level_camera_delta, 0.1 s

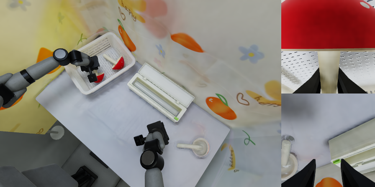R 102 766 49, 34 91 25, -34 -12 93, 35. L -276 857 419, 6 99 13, -96 9 -28, 21. Camera 897, 0 96 29, 100 0 0

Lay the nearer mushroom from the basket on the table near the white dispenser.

R520500514502482492501 L499480500500500500479
